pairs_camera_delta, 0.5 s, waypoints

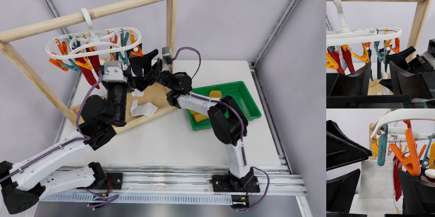R -123 -145 638, -80 -31 -52, 0 -86 51, 86. L -136 -137 584, 0 -96 27, 100 0 0, 38. Camera 864, -1 -52 -86

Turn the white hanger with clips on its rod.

R: position x=+54 y=+16 z=+20 rotation rx=-0.5 ry=+7.3 rz=-3.9 grip=+1 | L: position x=-2 y=+5 z=-3 rotation rx=+0.0 ry=-0.1 rz=-0.1 grip=+1
